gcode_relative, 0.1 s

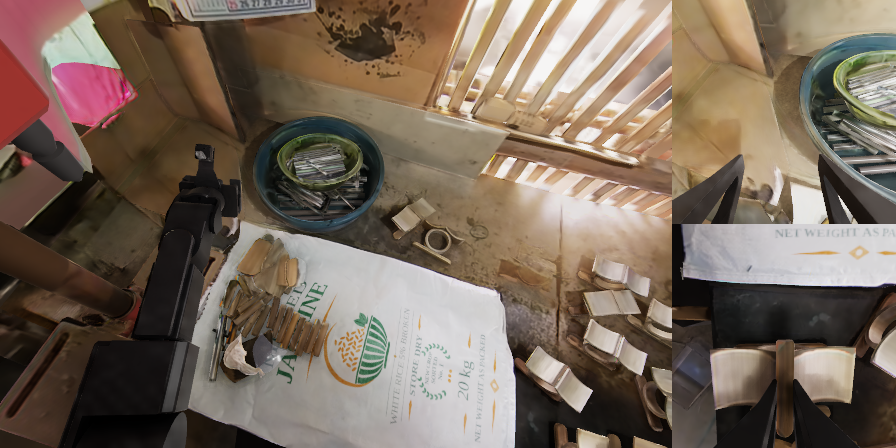R 104 -416 121, 12 27 -96, 96 -28 4, 11. L 613 265 214, 85 6 -52, -1 -99 -13, 57. Base. Camera 218 24 726, 50 -1 -87, 0 -100 1

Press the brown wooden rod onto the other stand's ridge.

T1 G91 G1 X0.9 Y-1.3 Z-1.9 A0.0 B0.0 C0.0 S0.0
T2 G91 G1 X0.0 Y0.0 Z0.0 A0.0 B0.0 C0.0 S58.1
